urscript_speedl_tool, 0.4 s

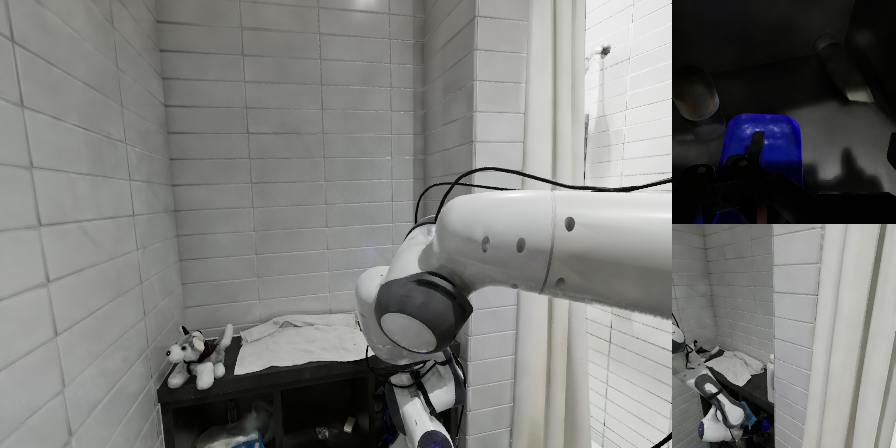R 206 667 757, 10 51 86, 99 0 -11, 88. Camera 721, 0 10 100, 100 3 0

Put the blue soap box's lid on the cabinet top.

speedl(in_tool([-0.013, -0.036, -0.024, 0.24, 0.18, -0.11]), a=5)
rq_move(0)
